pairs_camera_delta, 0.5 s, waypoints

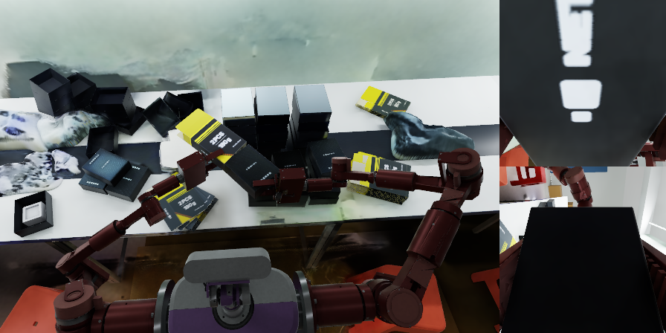R 24 77 1025, -100 5 -5, 1 -59 -81, 53. L -113 -35 1097, 81 -47 36, 11 -49 -87, 58. Camera 1202, 0 -57 -82

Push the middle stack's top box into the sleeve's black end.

R: position x=+5 y=-2 z=+29 rotation rx=+5.2 ry=-8.0 rz=-2.2 grip=-41 | L: position x=-1 y=+0 z=+2 rotation rx=-0.5 ry=+0.0 rz=+0.4 grip=-3
